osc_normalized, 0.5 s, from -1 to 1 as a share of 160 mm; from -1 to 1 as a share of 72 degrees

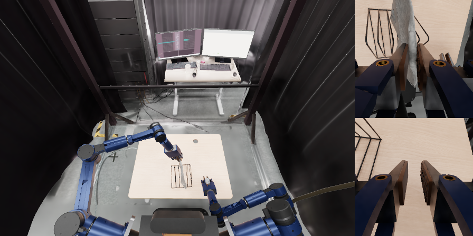R 362 -193 125, 75 0 -66, 10 -99 11, 15. L 429 -3 292, 9 -31 -95, 4 -95 31, 9. Camera -90 -15 1304, 67 2 -75, 1 -100 -2

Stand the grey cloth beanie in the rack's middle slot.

[0.000, 0.000, 0.000, 0.000, 0.000, 0.000, 0.56, -0.003, 0.034, -0.100, 0.050, 0.003, 0.008, 1.00]
